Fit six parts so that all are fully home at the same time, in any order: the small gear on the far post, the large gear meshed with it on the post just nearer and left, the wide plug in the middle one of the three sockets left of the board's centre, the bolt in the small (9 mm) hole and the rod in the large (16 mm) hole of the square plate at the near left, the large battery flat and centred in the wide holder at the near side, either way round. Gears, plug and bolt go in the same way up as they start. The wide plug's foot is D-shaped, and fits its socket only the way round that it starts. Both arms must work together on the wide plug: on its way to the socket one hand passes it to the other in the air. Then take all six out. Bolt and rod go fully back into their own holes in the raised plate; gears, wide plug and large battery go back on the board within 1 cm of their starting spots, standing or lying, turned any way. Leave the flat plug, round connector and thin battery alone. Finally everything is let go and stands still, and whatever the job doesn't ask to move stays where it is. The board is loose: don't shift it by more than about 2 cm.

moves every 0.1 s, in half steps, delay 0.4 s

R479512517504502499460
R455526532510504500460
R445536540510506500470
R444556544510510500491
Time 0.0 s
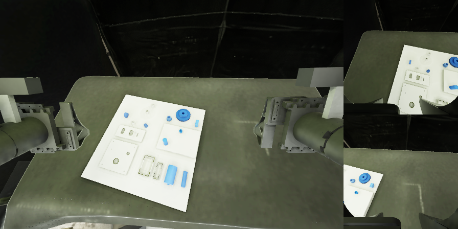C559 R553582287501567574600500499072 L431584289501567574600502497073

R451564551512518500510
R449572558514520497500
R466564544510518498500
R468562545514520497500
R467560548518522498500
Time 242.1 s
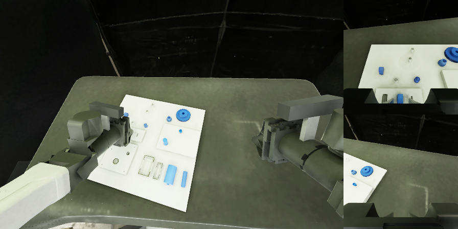C559 R553597287489562578599498515030 L452625308523559578596500472030

L495520505
L495518505
L495520503
L495522503
L494520501
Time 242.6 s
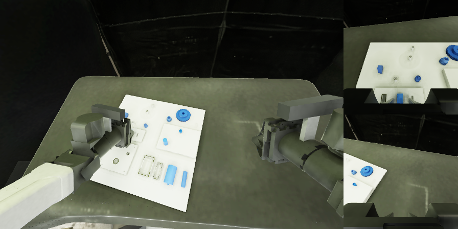C559 R553597287489562578599498515030 L452627308523558578596500472030

L496512501
hold
L501496504
hold
hold
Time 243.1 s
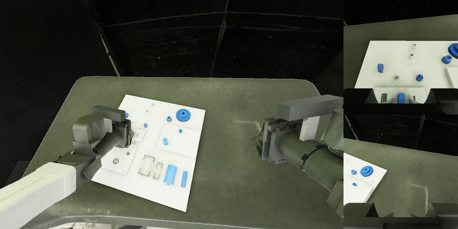C559 R553597287489562578599498515030 L452630308523559578596499472030

hold
hold
L500500498500500500470
L500500500500500500470
L500500498500500500484
L500500498500498500490
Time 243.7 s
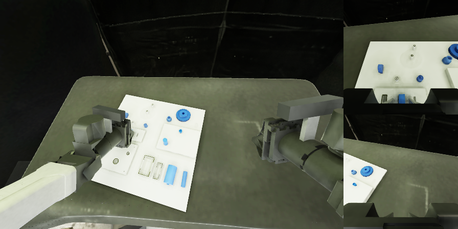C559 R553597287489562578599498515030 L452629308523558578596500472030

L500500498500498500490
L500500498500498500490
L498476498
L498450498
L500442498
L500436500
L527436503
L556438505
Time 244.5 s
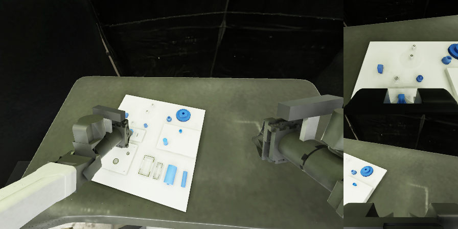C559 R553597287489562578599498515030 L452629308524558578596499471010

L560444506
L577448505
L575454507
L573458509498492498490
L580466512498492498490
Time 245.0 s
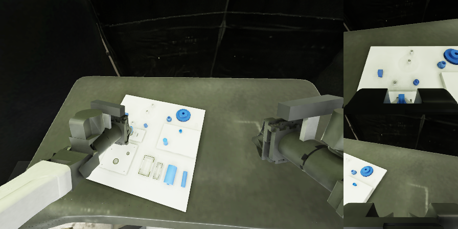C559 R553597287489562578599498515030 L455623309524558578596500471010

L580480510494490499490
L577492505492490502490
L578494504492488502490
L581490506494488501490
L579488506494488501490
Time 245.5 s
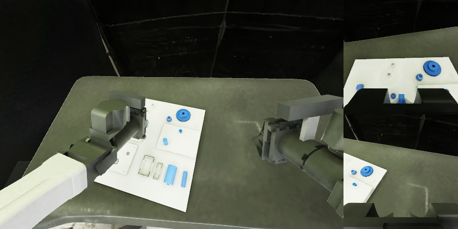C559 R553597287489562578599498515030 L472615311527555579595499468010

L579488508496488501490
L581490506494488501490
L577494507495490503490
L580500504495490503490
L580504502495490503490
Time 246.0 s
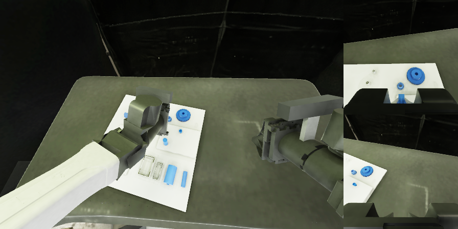C559 R553597287489562578599498515030 L489614313526556579595499470010

L576506501495490503490
L571522500495492503490
L563532499495492503490
L553536499496492503490
L538528498496492503490
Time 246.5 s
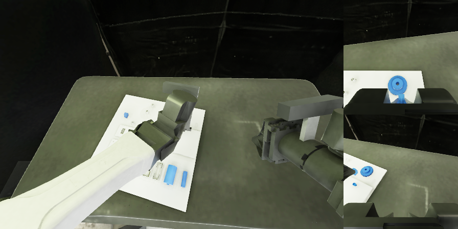C559 R553597287489562578599498515030 L507614316525556579596498472010

L522524498498492502490
L514516499500494502490
L510514500
L513516502
L515518501
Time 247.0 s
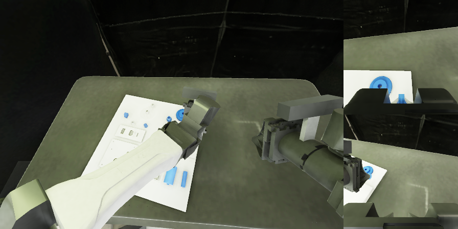C559 R553597287489562578599498515030 L517622316523558578596499473010

L514518499
L514520499
L512522498
L511524496
L509522494
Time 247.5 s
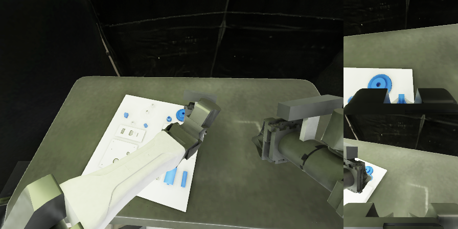C559 R553597287489562578599498515030 L517625317521559578597500474010

L509516494
L509510494
L509508494
L509508494
L509508494
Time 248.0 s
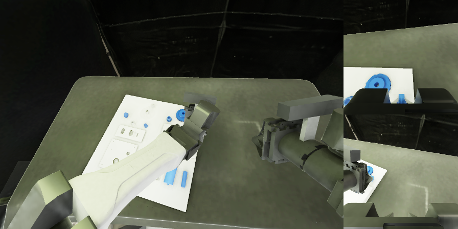C559 R553597287489562578599498515030 L517628317521558578597500474010

L507508494
L502504498
L500498502
hold
hold
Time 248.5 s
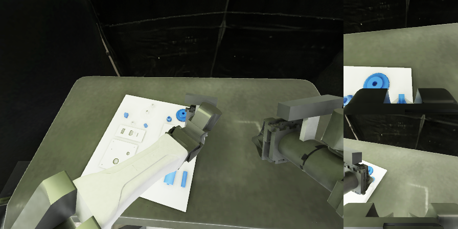C559 R553597287489562578599498515030 L518629316521558579597500475010

L498498502500500498530
L498498502500500500530
L498498502500500500527
L498498502500500500505
hold
hold
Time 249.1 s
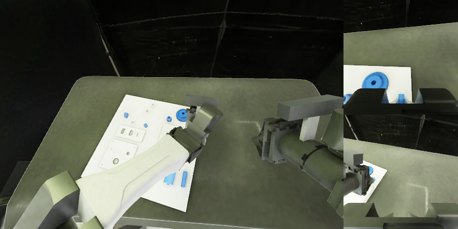C559 R553597287489562578599498515030 L519629316520558579597500475023

hold
hold
hold
L502460498
L502422498
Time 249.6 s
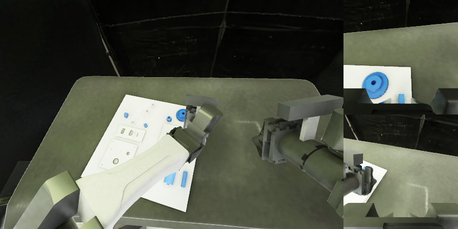C559 R553597287489562578599498515030 L519629316520558579597500475039

L500408498
L498398498
L486396464
L477394429
L478402421
L482426422
L483456436
L475482448495498505500
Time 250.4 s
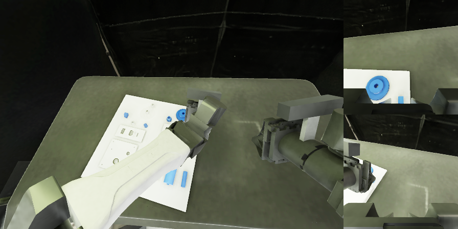C559 R553597287489562578599498515030 L519621316520559579597500476039

L472488455495498505500
L477478460
L482468461
L486460462
L486460462
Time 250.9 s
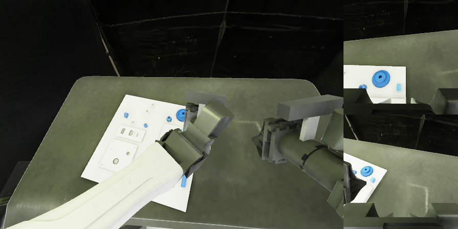C559 R553597287489562578599498515030 L518612306521557579597499475039

L485466466
L484472471
L485476477
L483478479
L485476479
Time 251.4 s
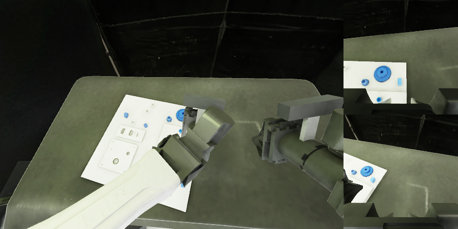C559 R553597287489562578599498515030 L517611302521558579597499475039

L485476479
L488476482
L494484489
L497496495
L498508498
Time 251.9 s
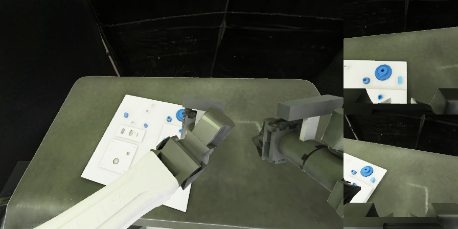C559 R553597287489562578599498515030 L516611301521558579597499475039

L498510498
L500508500
L502506500
L502506502
L502504502
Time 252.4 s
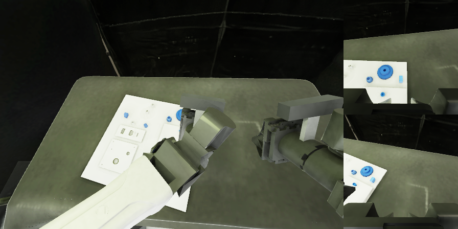C559 R553597287489562578599498515030 L515607299521557579597499475039

L502504502
L502504502
L502504502
L502504502
L502504502
L502504502
L502504502
L502504502
L502504502
L502504502
L502504502
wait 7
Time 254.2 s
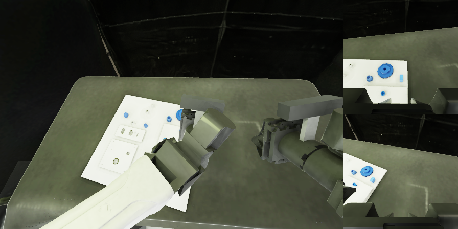C559 R553597287489562578599498515030 L514608299520558579597500475039

done
